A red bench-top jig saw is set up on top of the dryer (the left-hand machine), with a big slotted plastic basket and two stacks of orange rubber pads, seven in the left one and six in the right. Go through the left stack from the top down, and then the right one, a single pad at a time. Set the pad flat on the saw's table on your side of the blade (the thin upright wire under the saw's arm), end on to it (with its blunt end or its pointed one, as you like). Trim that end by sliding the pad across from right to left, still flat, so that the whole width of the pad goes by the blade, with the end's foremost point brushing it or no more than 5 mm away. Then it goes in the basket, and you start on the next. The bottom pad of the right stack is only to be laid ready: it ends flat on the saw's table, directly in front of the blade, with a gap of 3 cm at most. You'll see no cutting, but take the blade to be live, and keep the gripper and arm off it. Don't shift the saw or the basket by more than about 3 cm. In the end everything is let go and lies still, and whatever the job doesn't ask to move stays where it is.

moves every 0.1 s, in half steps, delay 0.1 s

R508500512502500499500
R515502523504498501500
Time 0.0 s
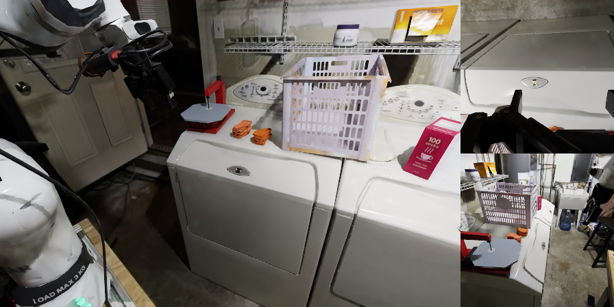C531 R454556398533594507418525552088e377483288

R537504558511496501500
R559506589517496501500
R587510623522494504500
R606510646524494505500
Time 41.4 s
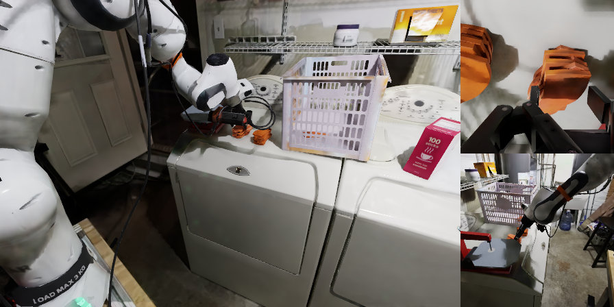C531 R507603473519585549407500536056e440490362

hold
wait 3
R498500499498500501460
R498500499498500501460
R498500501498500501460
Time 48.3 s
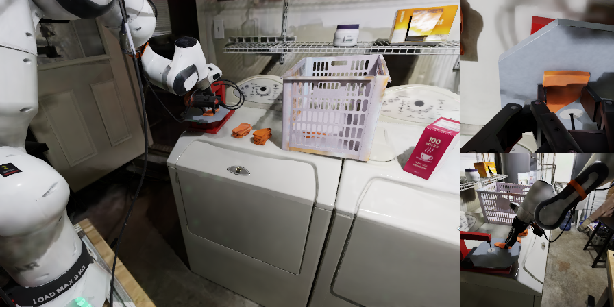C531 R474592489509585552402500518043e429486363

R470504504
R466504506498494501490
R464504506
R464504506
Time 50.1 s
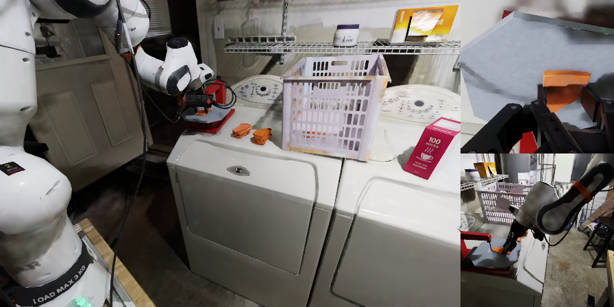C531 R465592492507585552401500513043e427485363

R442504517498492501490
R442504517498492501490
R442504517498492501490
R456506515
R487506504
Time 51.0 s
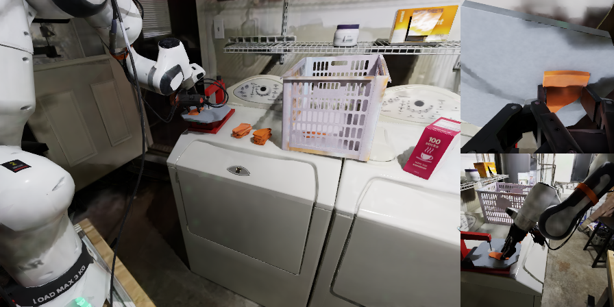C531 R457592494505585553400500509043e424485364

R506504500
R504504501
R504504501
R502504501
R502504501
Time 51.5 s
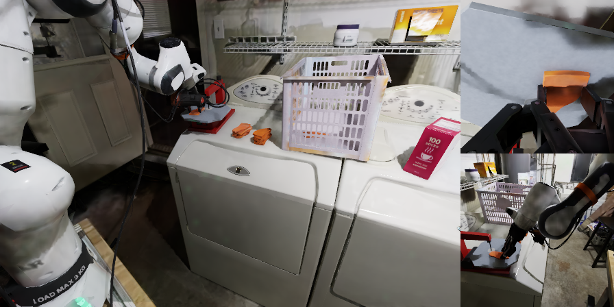C531 R457592494505585552400501510043e425485364

R501504502
R501504502
R499504502
R499504502
R499504502
R499504502
R496494495
R494482485
R497464468498500501490
R500444448496498501490
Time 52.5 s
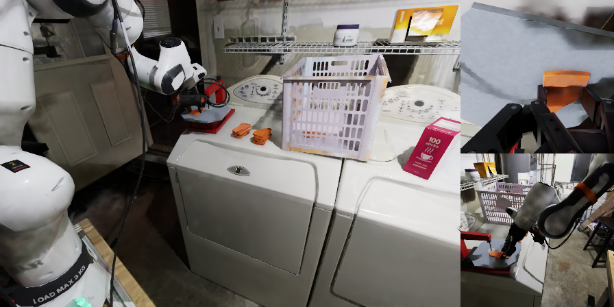C531 R458592493505585552400500510043e425485363

R514420425495494497490
R526396409495490495490
R540376399493482491490
R551366396493478490490
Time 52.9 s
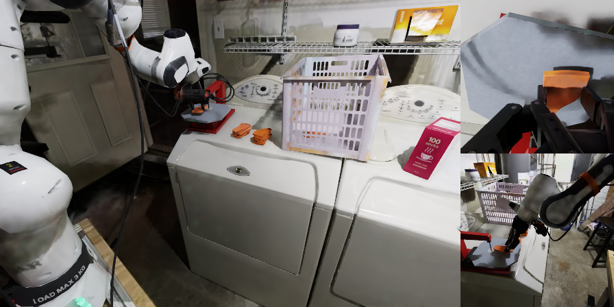C531 R463585487505587548400501508043e424482358

R569358399492474488490
R579358407494472485490
R594356415493470483490
R604354427493468483490
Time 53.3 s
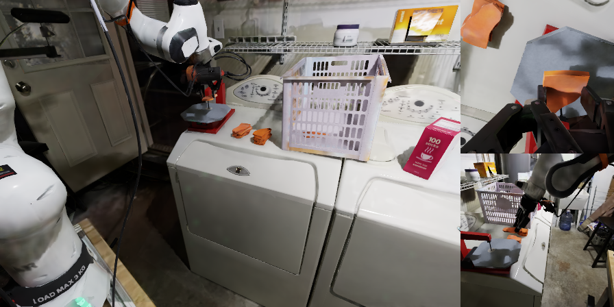C531 R477568474506590544400507498043e423476346

R615356438493466481490
R623360444492464479490
R630366452493462477490
R634372460493460475490
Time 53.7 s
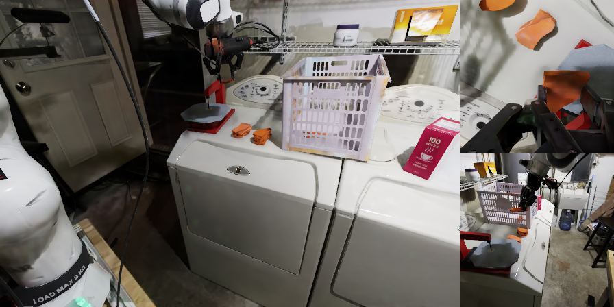C531 R498549462508592539402515484043e424474341

R639384471492458473490
R644394480490456474490
R649408489490456474490
R651418498490454472490
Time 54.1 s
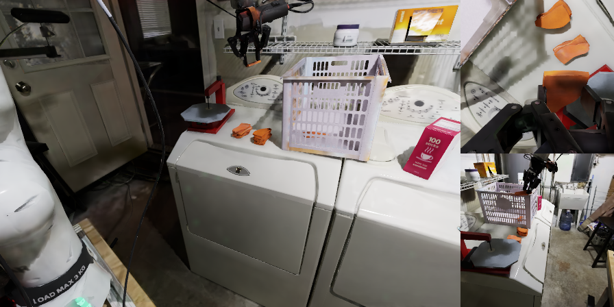C531 R517535454512593536408524468043e429476341

R652434508492454471490
R650446515491454469490
R643466528491454469490
R637482536491452469490
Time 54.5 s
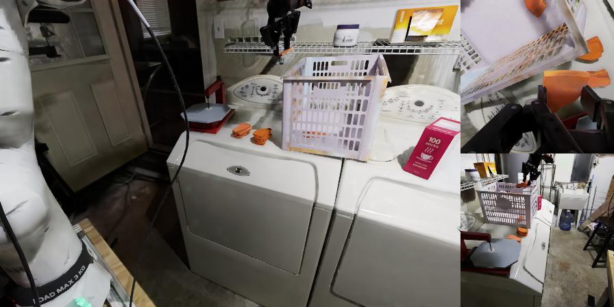C531 R544528449518593532421533448043e442484349

R625508545491452469490
R617526554491454469490
R599556561489454470490
R584576568490454472490
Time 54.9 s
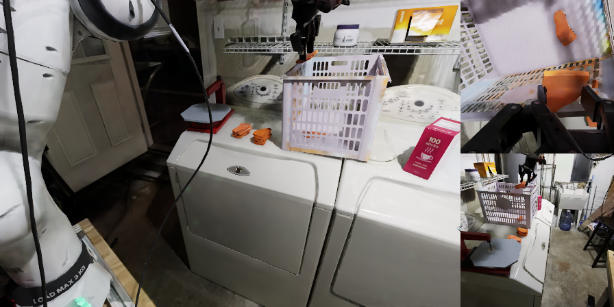C531 R561532449524593529436538433043e453494356

R564602571488456474490
R554616574491456476490
R540630566491458482490
R530638560492458486490
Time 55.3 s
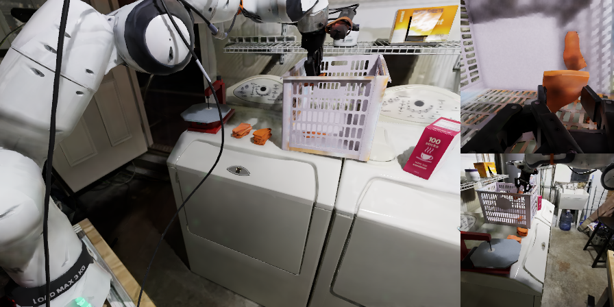C531 R574554454527593524455534417043e463510363

R519632544491460492490
R516624533493464496490
R511596518496470499490
R511574509499474502490
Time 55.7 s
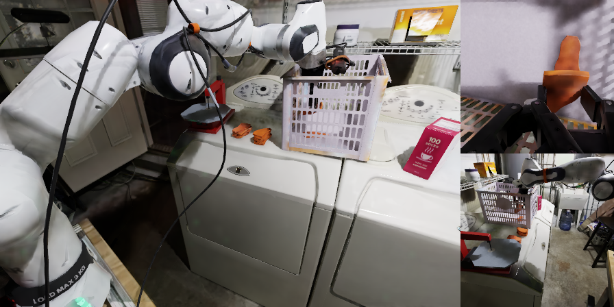C531 R577581455524595518469525408043e467521367

R509540508503480503490
R504514507505484505490
R497490518507488502490
R491474527509490502490
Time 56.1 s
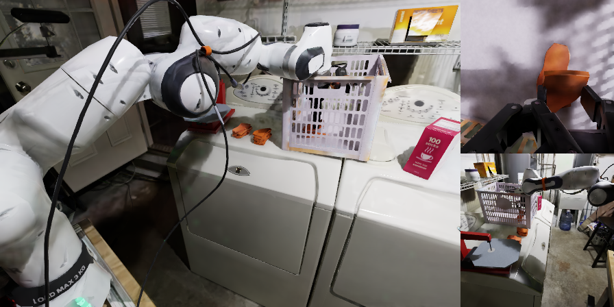C531 R580594450520597516473521406043e471528367

R485466535508490500490
R483466536508490500490
R485466535508490500490
R485468535508490500490
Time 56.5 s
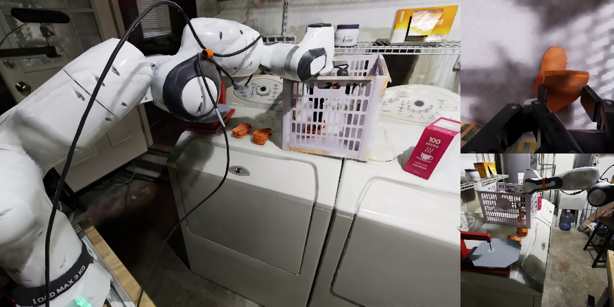C531 R580594450519597517474521406043e471529366

R486472531508492500490
R490480522506496500490
R493490512
R495496504
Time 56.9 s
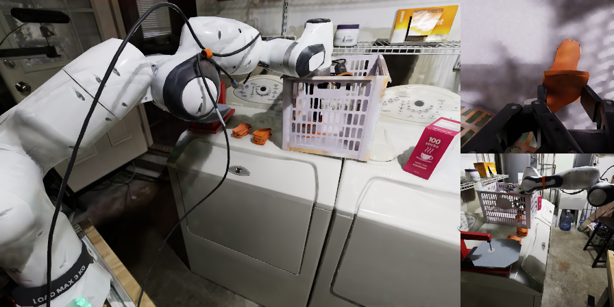C531 R579590454519596521478525406043e471529367

hold
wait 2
R499498496
hold
hold
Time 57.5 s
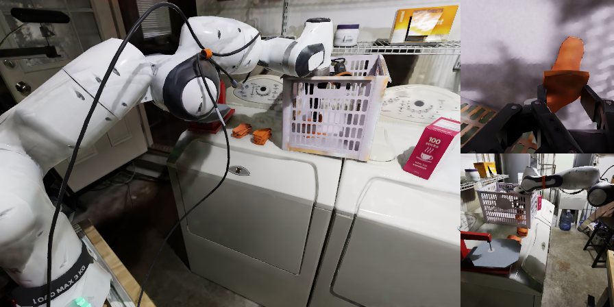C531 R579590455518596521478525406043e471529367

hold
hold
hold
hold
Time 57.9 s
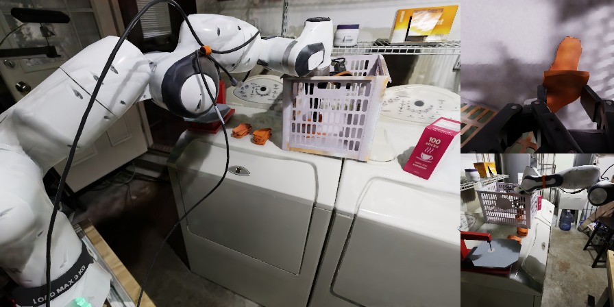C531 R578590454518596521478525406043e471528367

hold
hold
hold
R502500501500500500514
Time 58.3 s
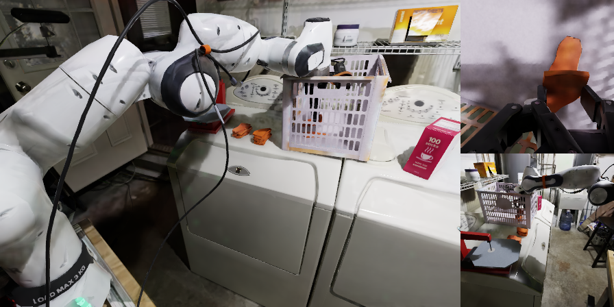C531 R578590454519596521478525406043e471528367

R502500501500500500514
R502500501500500500514
R502500501500500500509
hold
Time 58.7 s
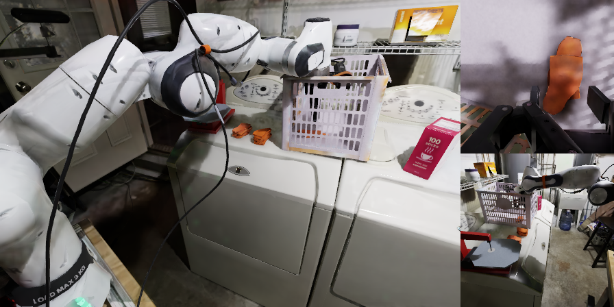C531 R578590454519596521478525406056e471528367

hold
hold
hold
hold
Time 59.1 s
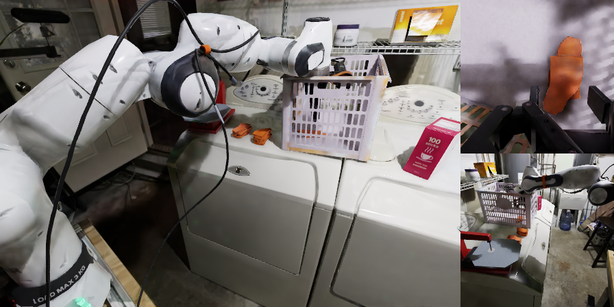C531 R578590454519596521478525406057e471528367

R500504500
R500506500
R495484512501502498500
R493460525502506493500
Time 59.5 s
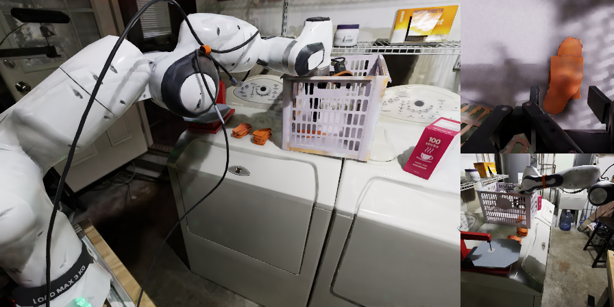C531 R579589454519596521478525406057e470528367

R485420534505514490500
R479392537507520490500
R474362526510528491500
R473346514513534494500
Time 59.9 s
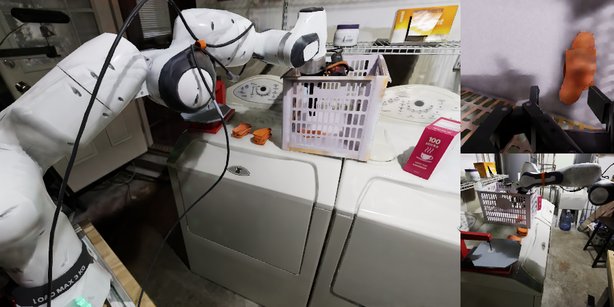C531 R577580460523594523474529408057e468526368

R468338499514540498500
R460340484514546504500
R449352475513550509500
R440360471512554513500
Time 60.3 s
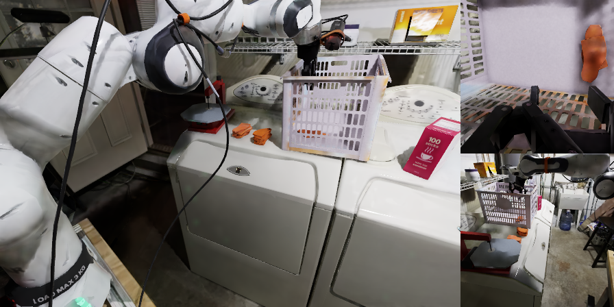C531 R573556463530592527458538418057e464517368

R430380472514558519500
R422396474512562521500
R413426481513566525487
R405450488514568527487
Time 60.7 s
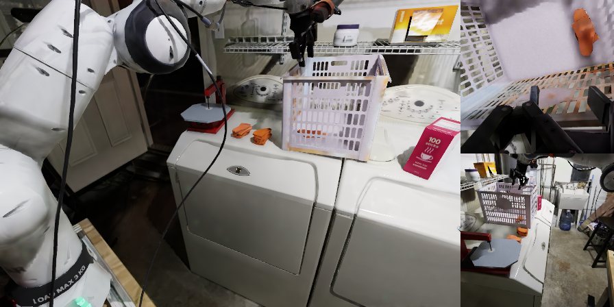C531 R565536462530592526434540436055e459508367

R395486495516570529490
R386510495519574530500
R378542495521576531500
R374562495525576528500
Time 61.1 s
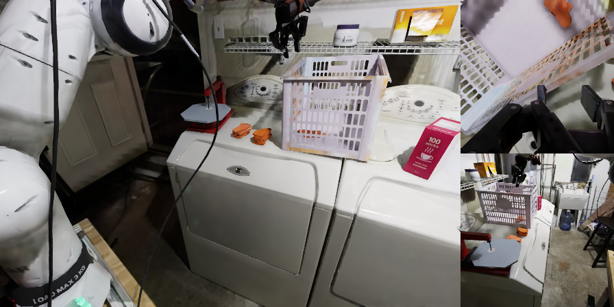C531 R551532465527593524412534466043e451500366

R369588494529576527500
R366608490531576527500
R363626487532574524500
R364638483531574522500
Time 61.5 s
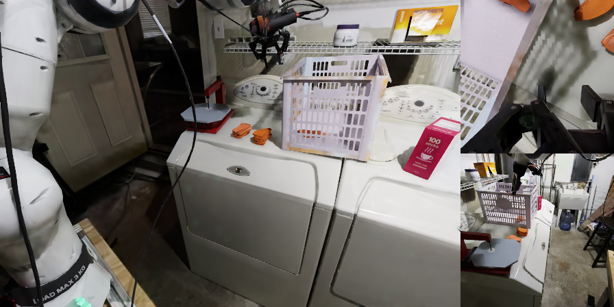C531 R536543470525593528403524506043e441490362

R368646482532570518500
R374650480531566514500
R386648479529560508500
R396644478526554505500
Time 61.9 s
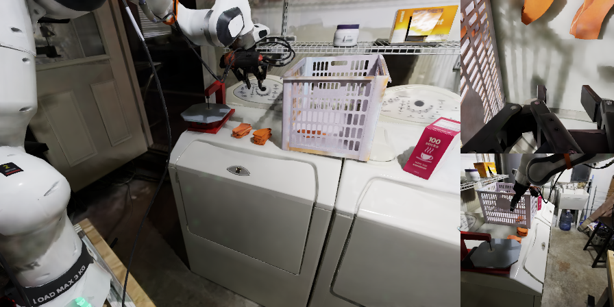C531 R521565474527590534410510543043e433485360

R410632478523546502500
R421620479521538502500
R441604484516528499500
R459592487512518499500
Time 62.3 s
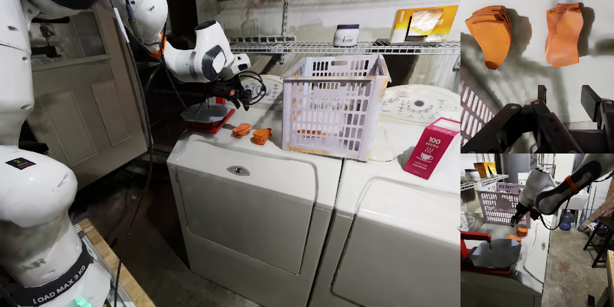C531 R510585474533587536424502565043e429485362

R473570487506510498500e502510514
R482554488e509508508
R487530489
R485516490
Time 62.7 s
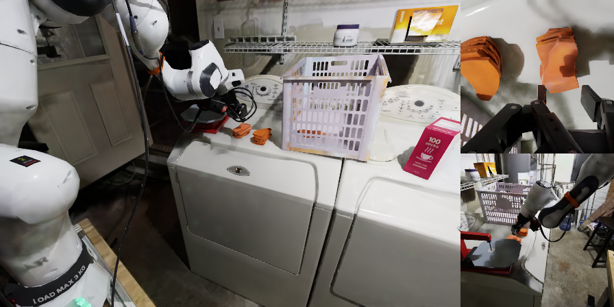C531 R507595473536586536429501570043e428488366

R481508493
R479504493
R479506493504496499500
R479506493504494499500
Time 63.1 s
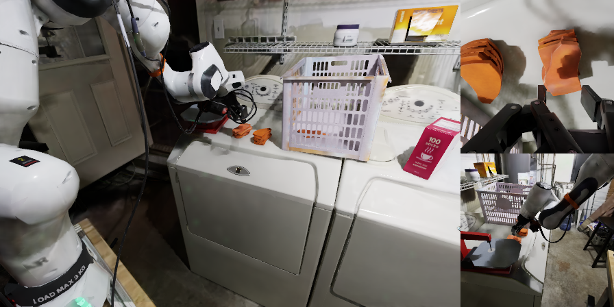C531 R508596473537586536429501571043e429488366

R481506491
R487502489
R491496490
R493492491
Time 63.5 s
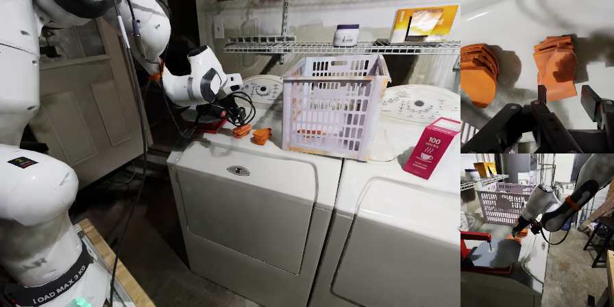C531 R506598473536585538428500569043e429488366

R496490495
R497494497
hold
hold
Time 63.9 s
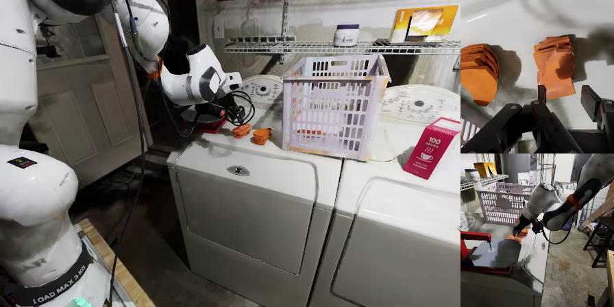C531 R505596472536585538428500569043e429487365

R502504499
R502504501
R502502501
R502502501
R502502501
R502502501
R502502501
R502502501
R502518501
R502532501
R504546501
R505554503
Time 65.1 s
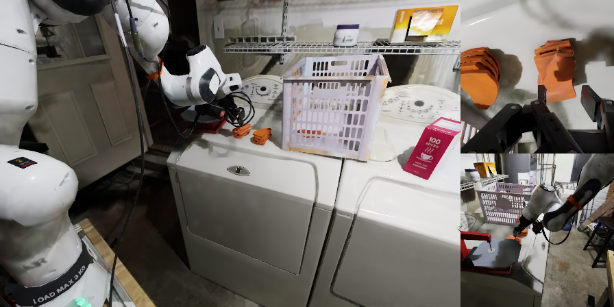C531 R505598471536586537428500569043e429487365

R506542507
R505526509
R505512509
R505502511
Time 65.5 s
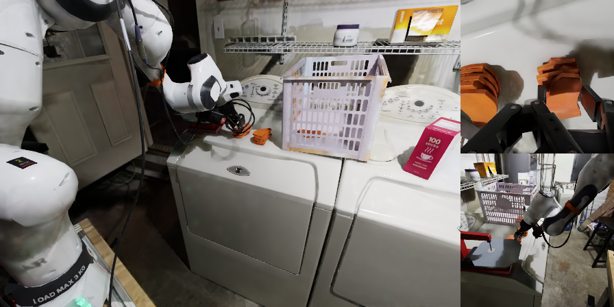C531 R505604471535586536427501569043e430489367

R505498511
R505498511
R503500510
R502502508
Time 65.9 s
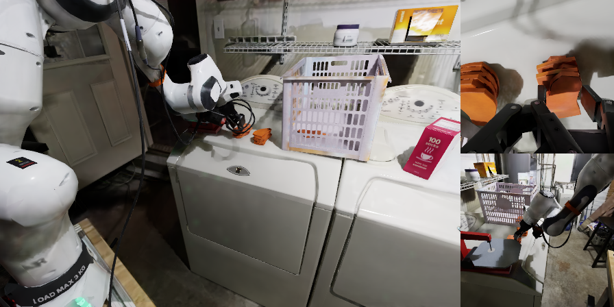C531 R505604471536586537427501569043e430490368

R502504506
R501502504
R501500504
hold
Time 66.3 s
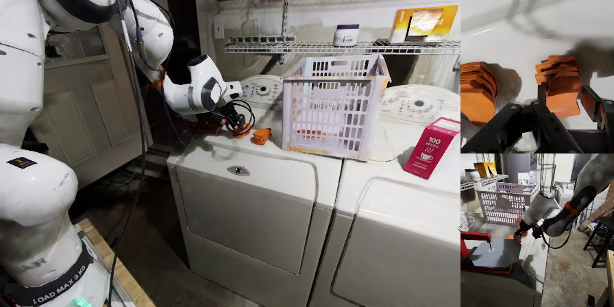C531 R505604472536585538427500569043e430490368

hold
hold
hold
hold
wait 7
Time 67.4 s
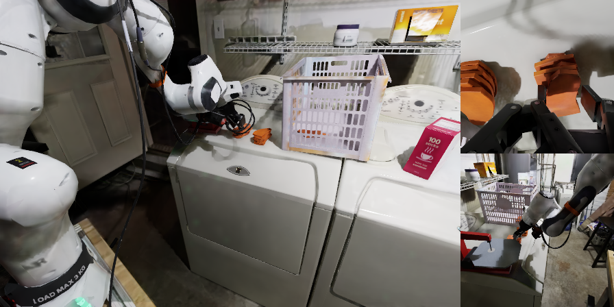C531 R506604472536585538428500569043e430490368

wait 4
R499502498498500501460
R499502498498500501460
R499502498498500501460
R499500498498500501465
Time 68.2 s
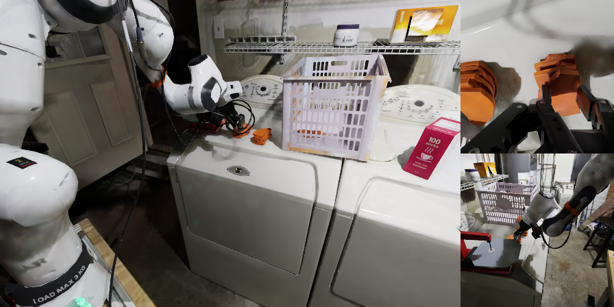C531 R506604472536585538428500569034e430490368

R499500498498500501466
R499500498498500501466
hold
hold
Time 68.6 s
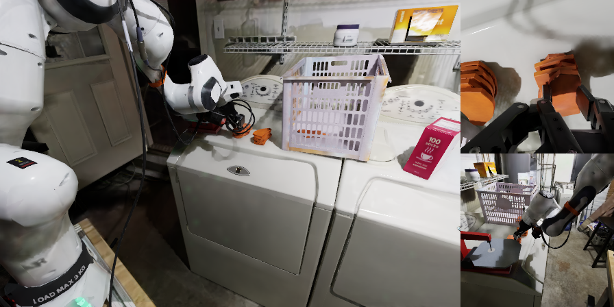C531 R506604472536585538428500569033e430490368

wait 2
R499486498
R499472498
R499428498
R499386498
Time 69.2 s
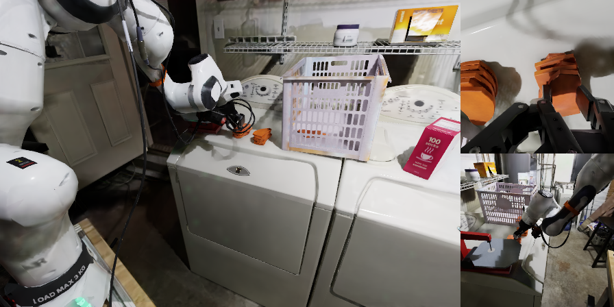C531 R506603472536586537428500569033e430490368

R464362519502494499490
R429358535502486499490
R380400559502478499490
R349446576502472499490
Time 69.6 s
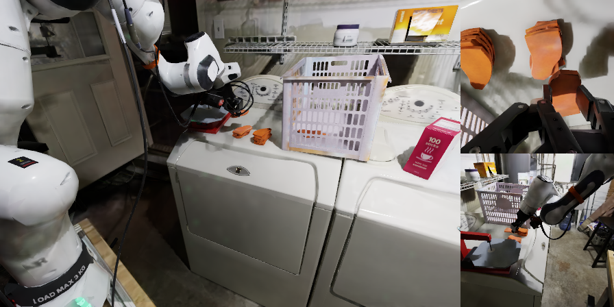C531 R501587476535586538426500567033e427485362

R353498575499474498490
R370530568499476496490
R421544545499484496490
R463548529501492496490
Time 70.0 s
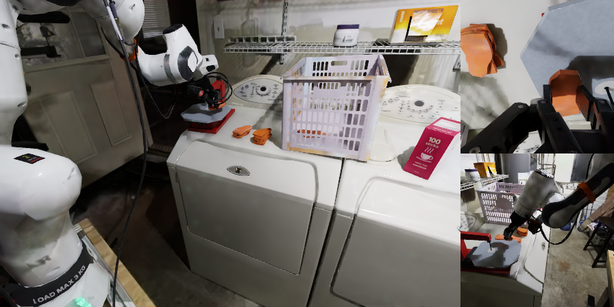C531 R478585487528587542418499557033e422483362

R497532520505498495490
R511514516507500494490
R513500515507502494490
R513492515507502494490
